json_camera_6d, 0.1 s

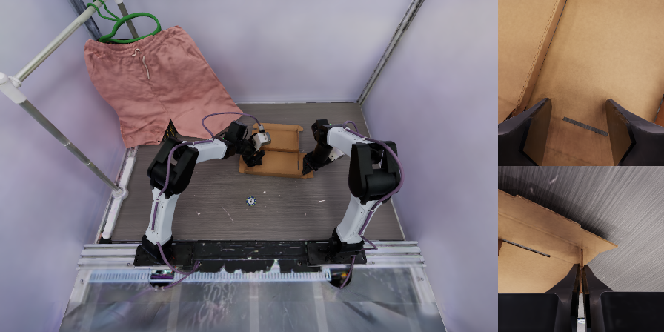R 242 25 933, 0 49 87, 45 78 -44, 1. L 44 -40 982, 77 12 63, 26 84 -48, 55. Camera 855, -1 -49 -87
{"right": {"position": [0.242, 0.025, 0.933], "rotation": [0.894, -0.392, 0.216, 0.448, 0.779, -0.439], "gripper": 0.001}, "left": {"position": [0.044, -0.040, 0.982], "rotation": [0.581, -0.529, -0.618, 0.259, 0.840, -0.477], "gripper": 0.055}}

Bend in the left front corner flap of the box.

{"right": {"position": [0.236, 0.022, 0.937], "rotation": [0.761, -0.560, 0.327, 0.648, 0.647, -0.401], "gripper": 0.000}, "left": {"position": [0.048, -0.021, 0.983], "rotation": [0.602, -0.515, -0.611, 0.222, 0.842, -0.491], "gripper": 0.055}}
